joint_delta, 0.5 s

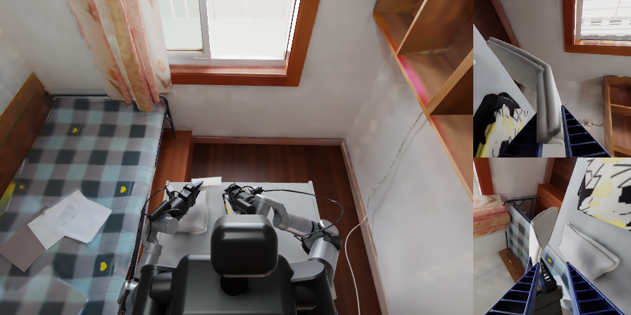R joints -50 -33 42 -126 -27 82 50, 424 27 265, 63 36 -69, -64 -26 -72, 37. L joints -7 26 -3 -111 51 37 23, 500 151 223, 84 -44 -32, 30 -12 95, 24. Camera -118 -3 1355, 56 -1 -83, -1 -100 1

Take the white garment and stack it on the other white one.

R780267361376482253381501 L601581537614893417847476
